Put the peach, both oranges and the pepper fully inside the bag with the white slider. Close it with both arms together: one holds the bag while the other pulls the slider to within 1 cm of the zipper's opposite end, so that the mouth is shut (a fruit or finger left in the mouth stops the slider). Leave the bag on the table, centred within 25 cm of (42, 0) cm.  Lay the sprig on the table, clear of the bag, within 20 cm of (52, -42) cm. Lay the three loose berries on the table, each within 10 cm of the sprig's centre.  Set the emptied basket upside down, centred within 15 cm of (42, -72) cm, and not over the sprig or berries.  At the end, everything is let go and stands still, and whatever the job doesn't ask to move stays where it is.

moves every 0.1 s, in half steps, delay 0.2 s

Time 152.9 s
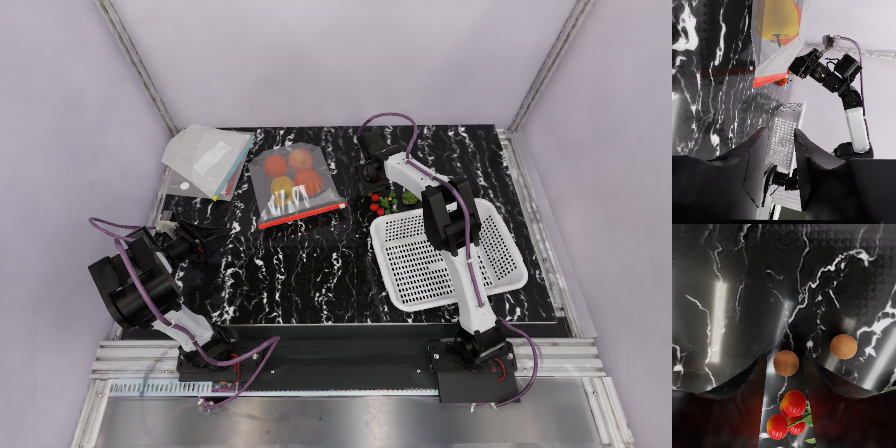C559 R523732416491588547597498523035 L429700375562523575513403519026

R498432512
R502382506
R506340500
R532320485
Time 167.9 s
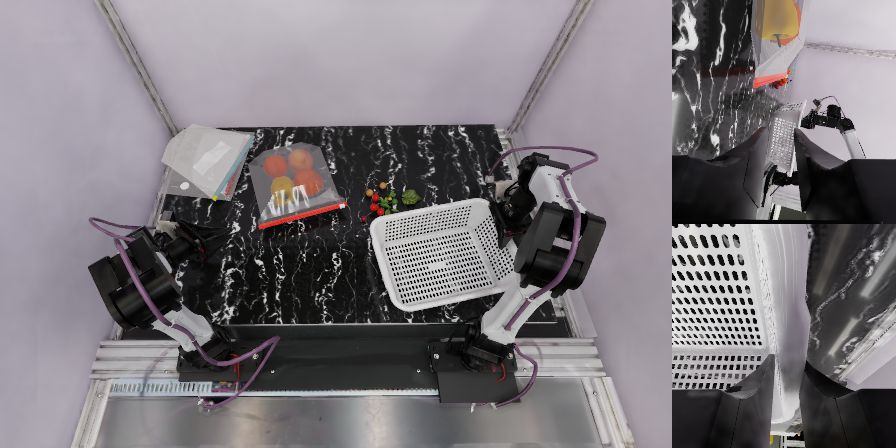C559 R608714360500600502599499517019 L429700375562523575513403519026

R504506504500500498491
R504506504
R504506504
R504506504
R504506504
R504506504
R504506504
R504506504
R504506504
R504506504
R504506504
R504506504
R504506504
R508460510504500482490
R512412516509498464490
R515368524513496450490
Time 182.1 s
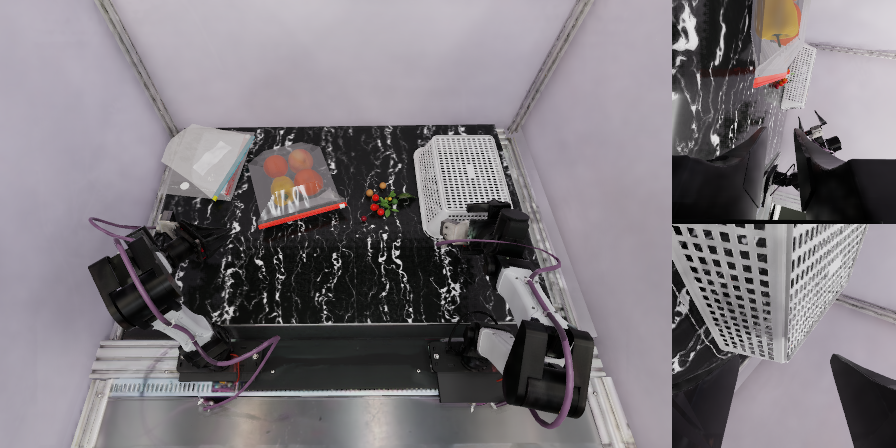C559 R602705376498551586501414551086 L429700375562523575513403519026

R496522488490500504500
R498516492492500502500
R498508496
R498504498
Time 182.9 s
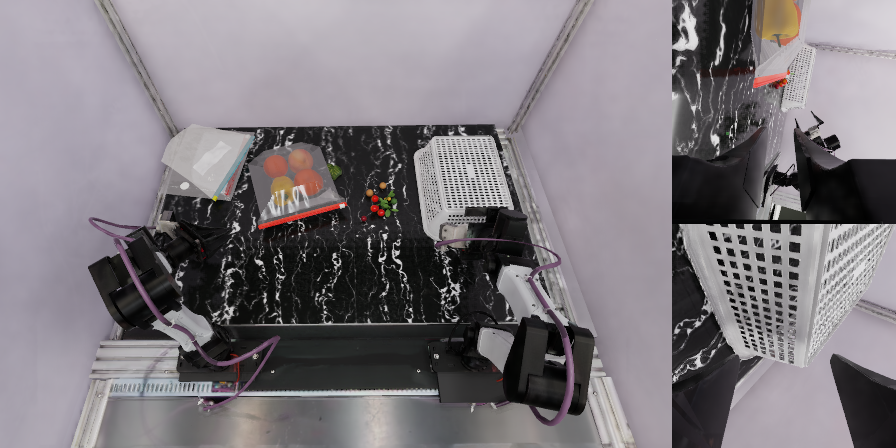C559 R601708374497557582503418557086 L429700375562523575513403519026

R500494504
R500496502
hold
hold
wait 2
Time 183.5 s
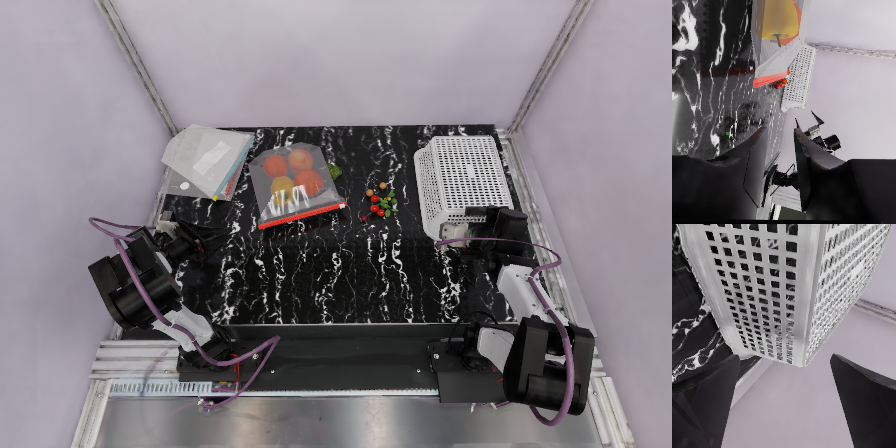C559 R601708374497557582503418557086 L429700375562523575513403519026

hold
hold
hold
hold
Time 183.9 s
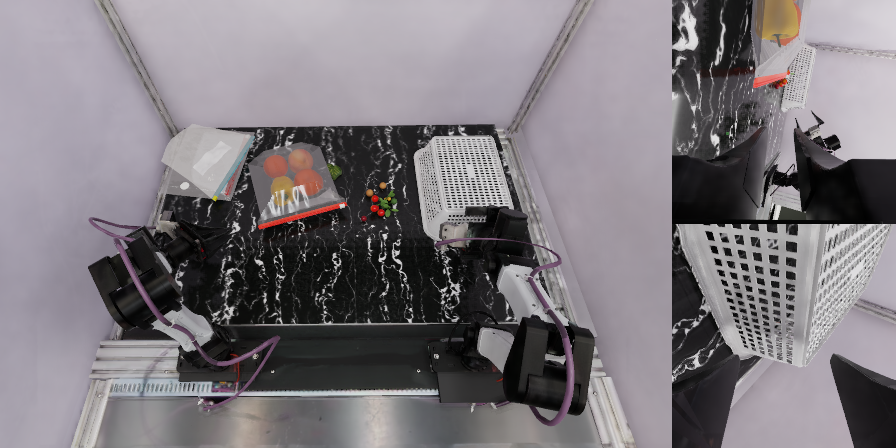C559 R601708374497557582503418557086 L429700375562523575513403519026

hold
hold
hold
hold
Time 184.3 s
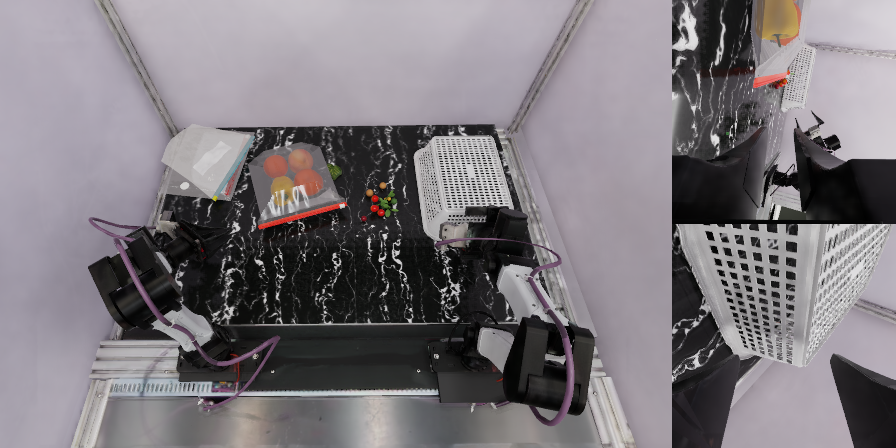C559 R601708374497557582503418557086 L429700375562523575513403519026

done
